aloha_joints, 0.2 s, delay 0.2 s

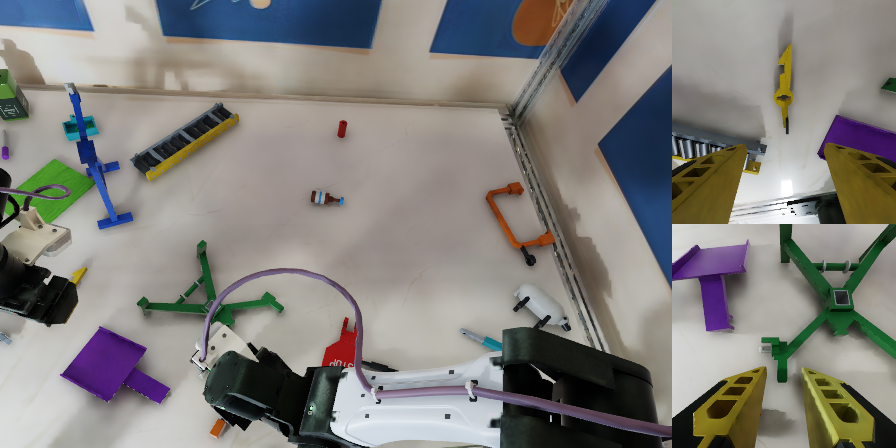R joints 73 99 44 5 15 17, 166 64 19, 43 50 -75, 77 -64 1, 33. L joints 6 90 60 -59 0 24, 263 334 63, 1 0 -100, -30 -95 0, 76. Camera -1 -2 699, 53 -14 -84, -8 -99 12
[0.106, 1.568, 1.043, -1.035, 0.001, 0.422, 0.82, 1.266, 1.737, 0.765, 0.090, 0.266, 0.295, 0.36]

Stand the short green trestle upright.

[0.106, 1.568, 1.043, -1.035, 0.001, 0.422, 0.82, 1.256, 1.752, 0.764, 0.117, 0.241, 0.281, 0.37]
